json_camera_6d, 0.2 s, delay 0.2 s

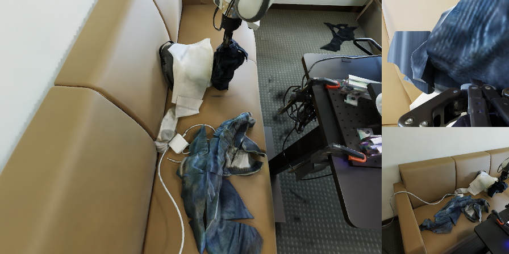R 158 -358 812, 1 45 89, -23 87 -43, 0. Camera 789, -1 -45 -89
{"arm": {"position": [0.158, -0.358, 0.812], "rotation": [0.974, 0.199, -0.107, -0.226, 0.872, -0.435], "gripper": 0.000}}

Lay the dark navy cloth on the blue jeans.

{"arm": {"position": [0.147, -0.367, 0.831], "rotation": [0.975, 0.194, -0.108, -0.222, 0.873, -0.434], "gripper": 0.000}}
